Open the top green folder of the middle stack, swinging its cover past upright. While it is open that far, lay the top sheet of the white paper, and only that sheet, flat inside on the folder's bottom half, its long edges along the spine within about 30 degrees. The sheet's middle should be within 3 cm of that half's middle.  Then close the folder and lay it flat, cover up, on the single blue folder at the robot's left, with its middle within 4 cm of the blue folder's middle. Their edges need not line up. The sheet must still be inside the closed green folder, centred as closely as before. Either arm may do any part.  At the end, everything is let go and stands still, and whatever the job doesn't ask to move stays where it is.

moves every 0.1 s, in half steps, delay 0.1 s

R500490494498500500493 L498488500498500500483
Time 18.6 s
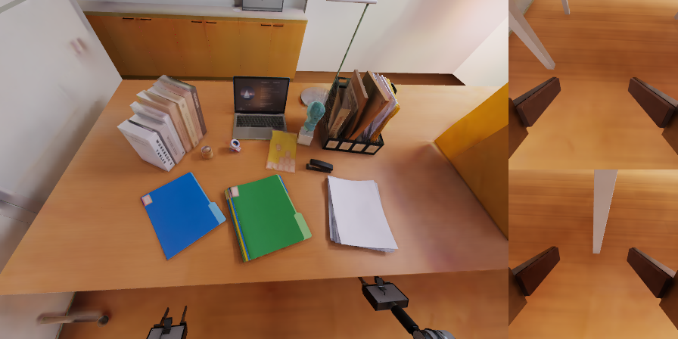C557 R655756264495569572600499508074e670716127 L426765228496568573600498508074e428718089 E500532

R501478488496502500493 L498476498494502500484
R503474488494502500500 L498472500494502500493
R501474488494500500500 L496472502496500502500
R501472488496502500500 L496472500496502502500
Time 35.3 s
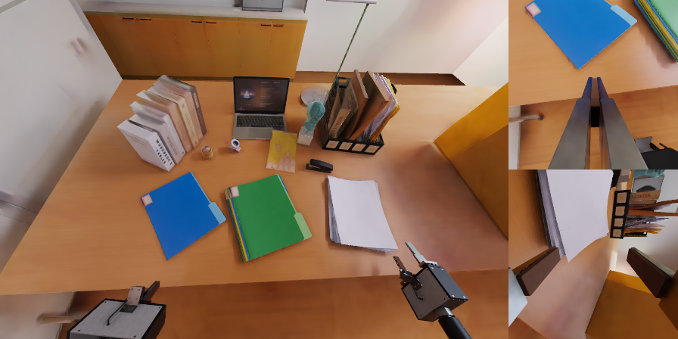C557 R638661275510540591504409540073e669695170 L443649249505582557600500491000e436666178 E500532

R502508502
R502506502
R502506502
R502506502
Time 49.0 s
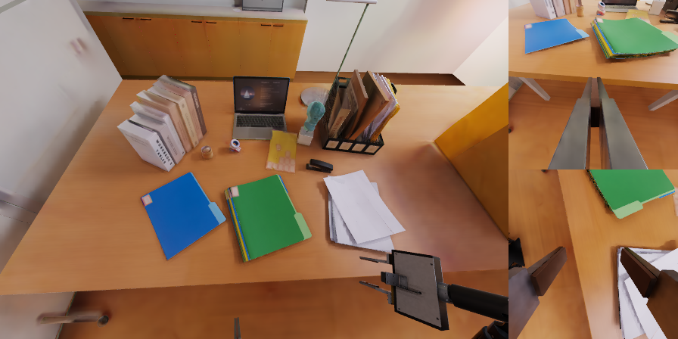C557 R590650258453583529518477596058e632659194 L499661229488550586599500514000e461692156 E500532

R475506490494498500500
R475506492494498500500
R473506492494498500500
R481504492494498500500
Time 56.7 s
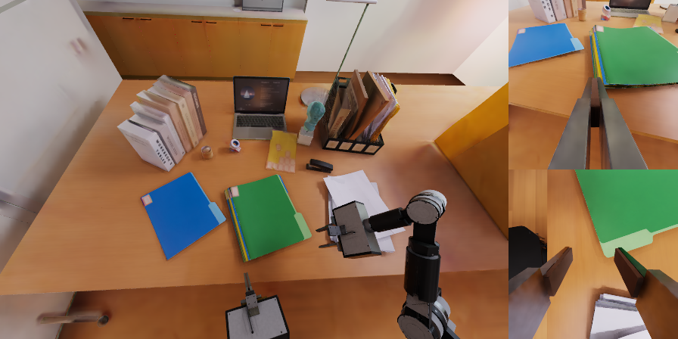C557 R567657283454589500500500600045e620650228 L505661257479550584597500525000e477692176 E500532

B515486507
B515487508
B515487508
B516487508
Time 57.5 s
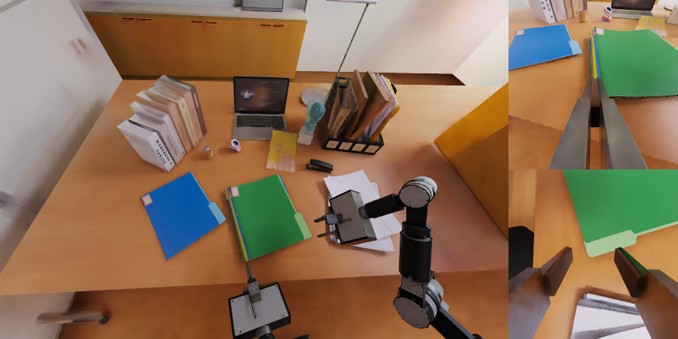C557 R567657292454589499497500600045e622650238 L506661263476550583596500527000e480692182 E500532

B516486508
B516486508
B516486508
B516486508
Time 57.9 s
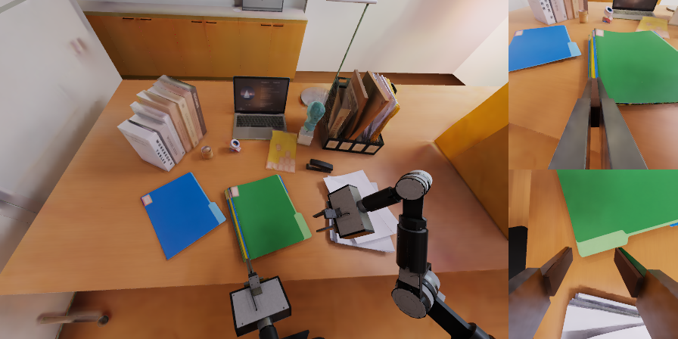C557 R567657296454589498496500600045e623650243 L506661267475550583596500529000e481692185 E500532

B516486508
B516486508
B516486508
B516486508
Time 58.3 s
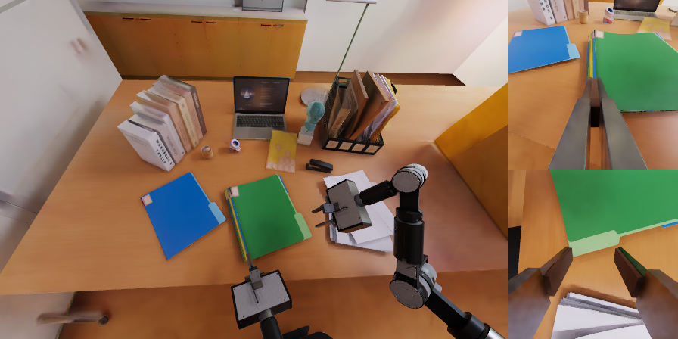C557 R566657300454589497494500600045e623650248 L506661270474550582595500530000e483692188 E500532

B515486508
B515486508
B515487508
B516487507
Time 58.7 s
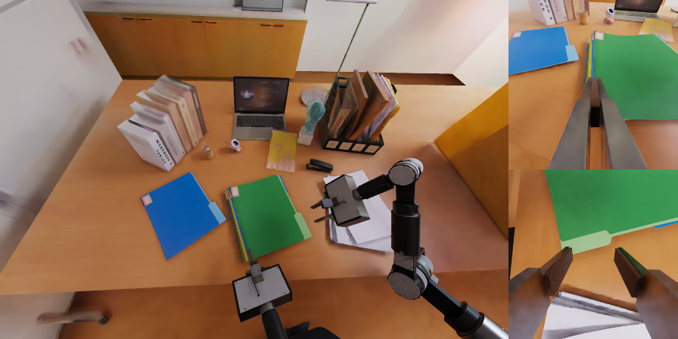C557 R566657305454589497493500600045e624650253 L506661274473550582595500532000e484692191 E500532

B516487507
B516486508
B516486508
B516486508
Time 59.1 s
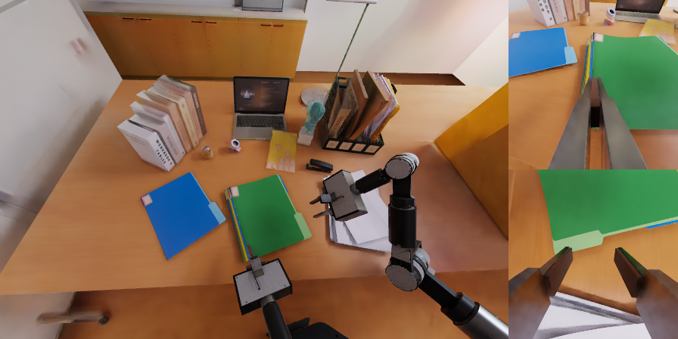C557 R566657308454589496492500600045e624650257 L506661277472550582595500533000e485692194 E500532

B516486508
B512489506
B508492504
B504495502
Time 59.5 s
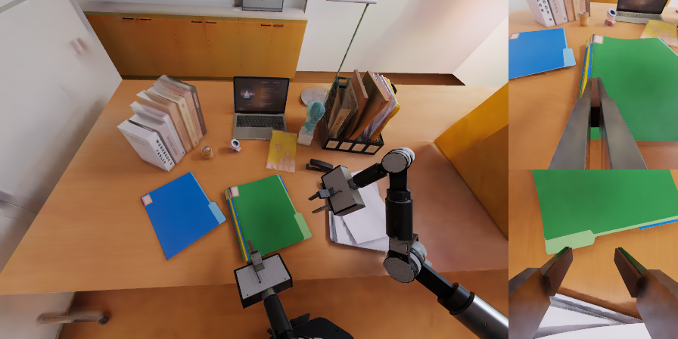C557 R566657313454589495490500600045e624650262 L507661280471550581594500534000e487692197 E500532

hold
hold
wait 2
R498488499
R498476499
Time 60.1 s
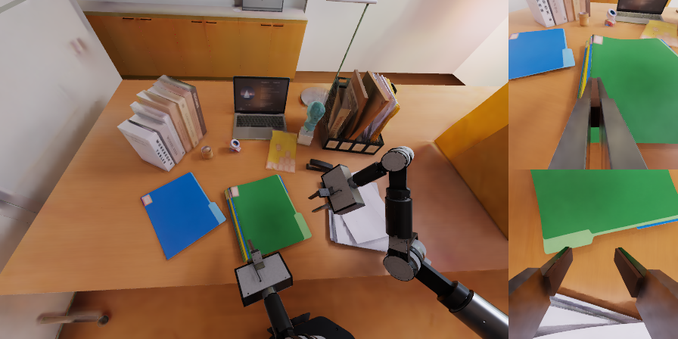C557 R566656313454589495490500600045e625648263 L507661281471550581594500534000e486692196 E500532

R500470500
R500468500e516472511
R500468500e517472513
R503478503 L500506500
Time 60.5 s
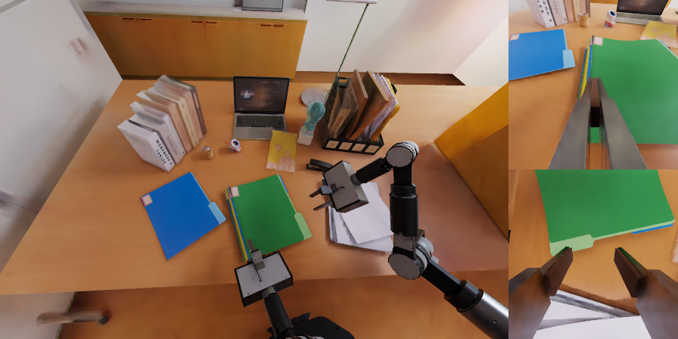C557 R565650313454589495490500599045e626643264 L507660281470550581594500534000e485689193 E500532

R502478501 L500508500
R499474498 L500512500
R500470500 L500510500
R500470500e514470510 L500508500
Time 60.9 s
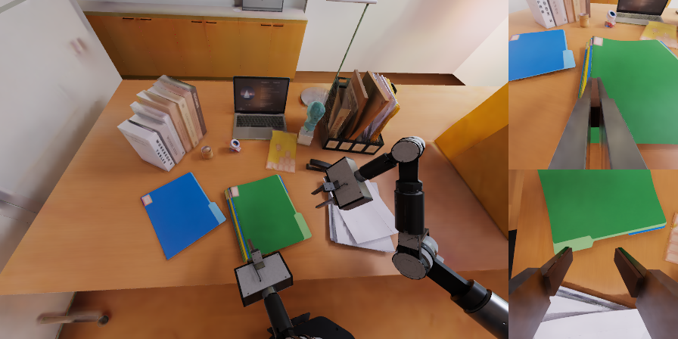C557 R566646313454589495490500600045e626639264 L507660281470550581594500534000e483686191 E500532

R500468500e516470511 L500508500
R501478502 L500510500
R500478500 L500512500
R500474500 L502514501
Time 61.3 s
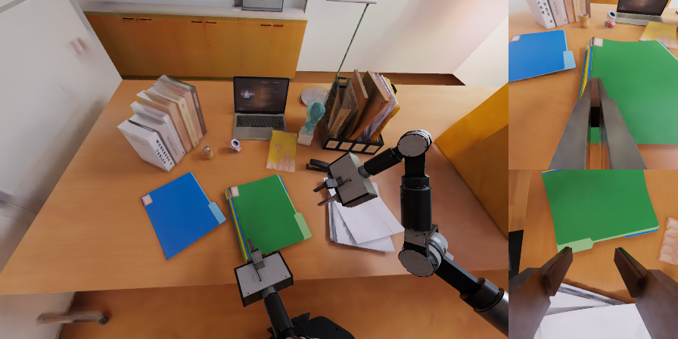C557 R566641313454589495490500600045e627634265 L507659281470550581594500534000e482683188 E500532

R500468500 L501510498
R501472498503502505500 L501508498
R497484495 L500510500
L500510500
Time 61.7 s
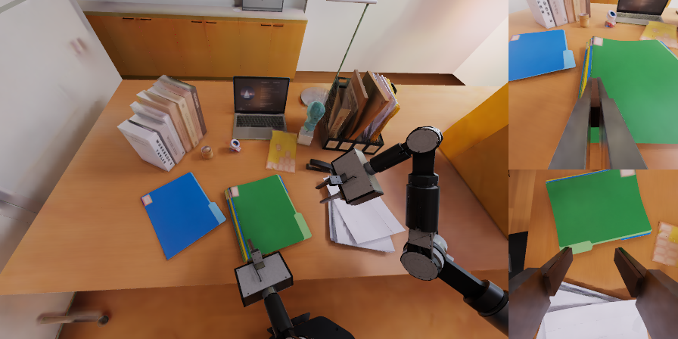C557 R566635313453588497491499600045e624630263 L507660281470550581594500534000e480682186 E500532

L500506500
hold
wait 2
R500488500
R501480498503502503500
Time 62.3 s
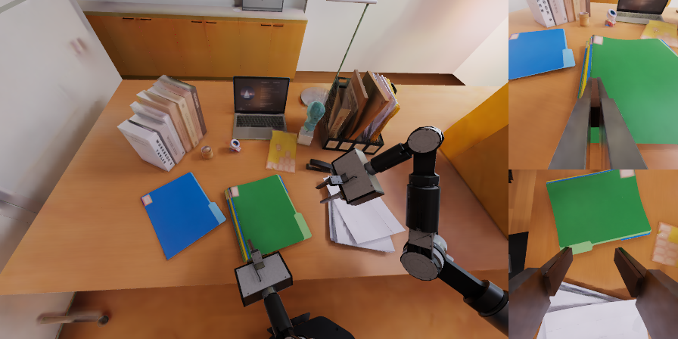C557 R566634313452588497491499600045e624630262 L507661281470550581594500534000e480682185 E500532

R501486498
hold
hold
hold
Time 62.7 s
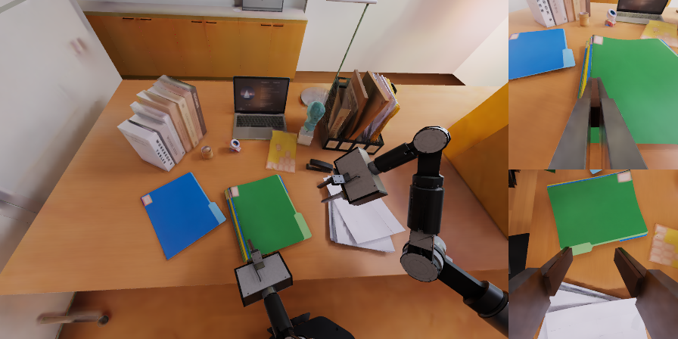C557 R566633313451587498492497600045e623630262 L507661281470550581594500534000e480682185 E500532

R500490500501500502500
R500490500
hold
hold
hold
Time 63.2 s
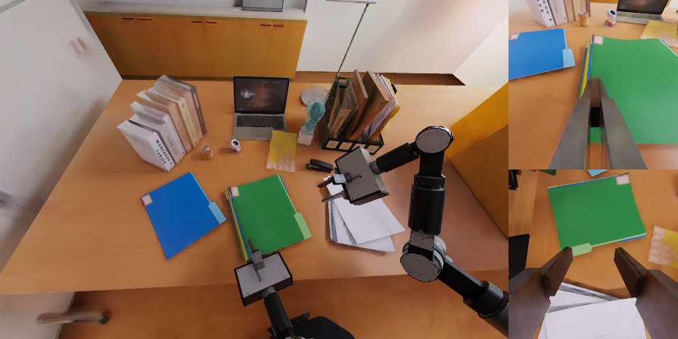C557 R566632313450587499492497600045e623630262 L507661281470550581594500534000e480682185 E500532

hold
R501492498501500502500
R501492498
hold
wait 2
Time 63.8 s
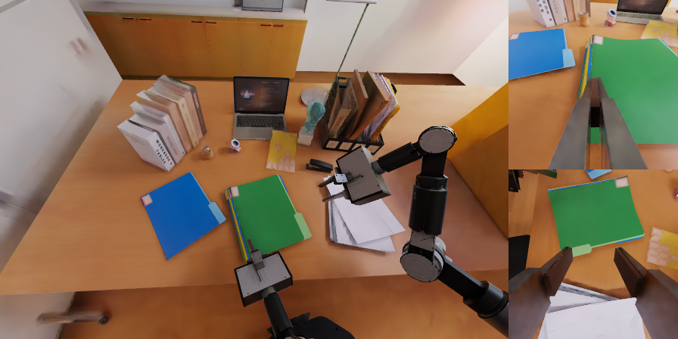C557 R566631312449586500492496600045e623630262 L507661281470550581594500534000e480682185 E500532

hold
R498510501 L500502500
R496522501499500498500 L499504502
R494528498499498496500 L498504501e519512478
R494528498e522518511 L498506501e525514472
R494526498499498498500e525518514 L498508499
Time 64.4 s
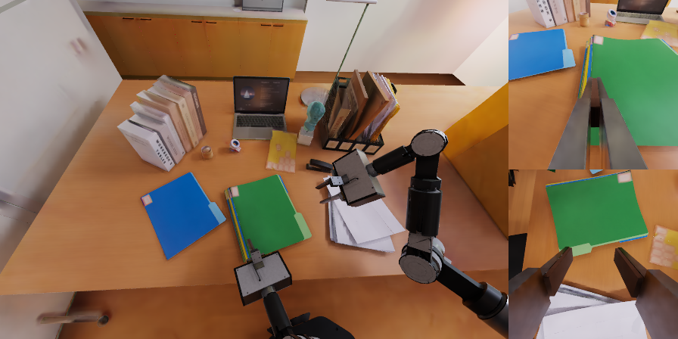C557 R564636312450587499491496600045e624632261 L506662281470550581594500534000e482683183 E500532

R497528503 L498506501
R496520501499500498500
R496522499499498496500 L498504499e516508482
R494526500e516512509 L498504501e519510478
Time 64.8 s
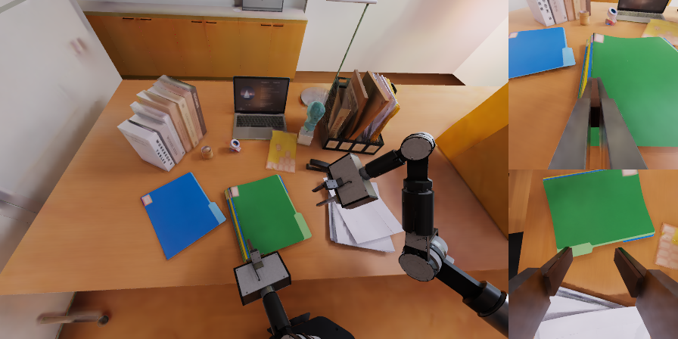C557 R563641312453588498490497599045e627635262 L506662281470550581594500534000e483684181 E500532

R494528500e520516510 L498506499500502500500
R498528501499500496500 L498504501
R496528499 L498506501
R494526498499498498500 L498506501e510504488
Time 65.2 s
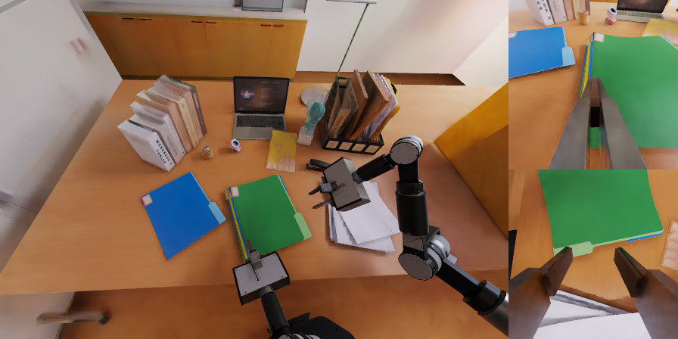C557 R562647312454589497489498599045e629638263 L505664281471550582594500533000e485686178 E500532

R496520499 L498504501e512504487
R496520501501498498500e514508508 L498504499
R494526500501498496500e516510509 L498504499
R498530501 L498504501
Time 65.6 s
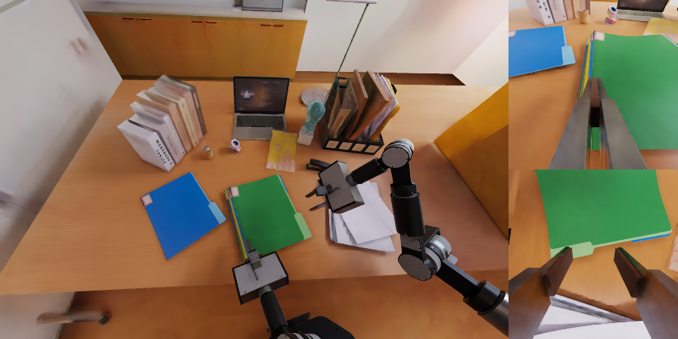C557 R561652312456590496487498599045e630640263 L505665282471550582594500533000e486686177 E500532

R496528499499498498500 L498504501
R494528498 L498504501
R494526500499498498500 L498506501
R496520499 L499504502e507504490
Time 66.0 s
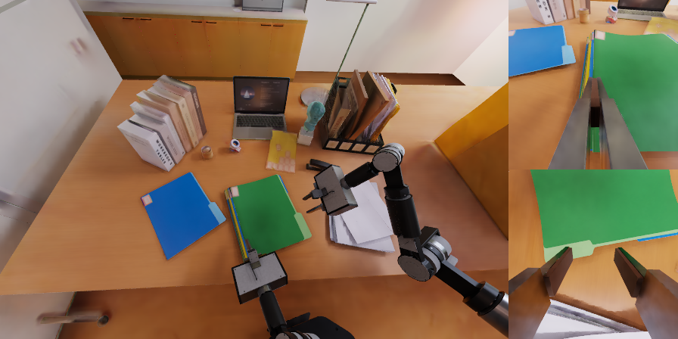C557 R560658312457590495486499599045e631642263 L504665282471550582594500533000e485687176 E500532

R496518499499500498500 L498504501500502500500e508504488
R496520499e511504505 L498506499
R498518499501500498500e512506508 L498504499
R499518502 L498504501
